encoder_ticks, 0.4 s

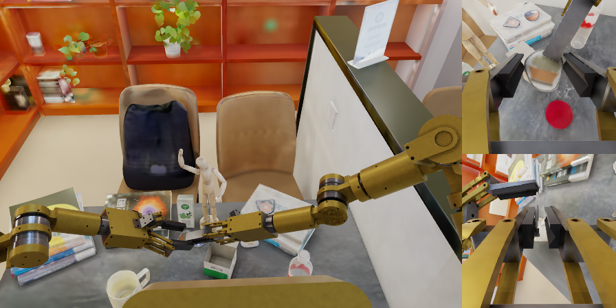R joints -148 -87 126 -95 130 -13 68, 459 74 237, 24 82 -52, 23 -57 -79, 12. L joints 32 49 -26 -113 -59 51 -11, 466 100 236, 29 -74 -60, -94 -35 -2, 51. Camera -111 15 1014, 76 -4 -65, -5 -100 1
359,1063,3480,963,3530,1896,2823,12,2416,2601,1748,764,1380,2631,1923,51

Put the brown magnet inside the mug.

360,1059,3478,964,3531,1894,2825,0,2418,2602,1744,766,1381,2634,1926,45
